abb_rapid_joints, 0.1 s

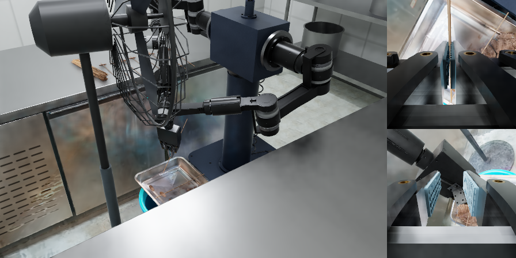R joints -9 29 -120 82 33 51, 417 -30 742, 40 68 -61, 31 -73 -61, 28. L joints 15 94 -39 83 -77 -74, 417 10 531, -17 -25 -95, -58 81 -11, 1. Camera 1024 1099 1522, -46 -69 -56, -83 56 0
T_ROB_R: MoveAbsJ [-9.2,28.8,-120.3,82.0,32.8,50.7], vmax, fine, tool0;
T_ROB_R: g_MoveTo 27.5;
T_ROB_L: MoveAbsJ [15.2,94.1,-38.9,82.6,-76.7,-74.3], vmax, fine, tool0;
T_ROB_L: g_MoveTo 1.3;

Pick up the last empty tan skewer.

T_ROB_R: g_MoveTo 29.1;
T_ROB_L: MoveAbsJ [13.8,94.7,-36.8,80.9,-79.1,-74.4], vmax, fine, tool0;
T_ROB_L: g_MoveTo 0.4;
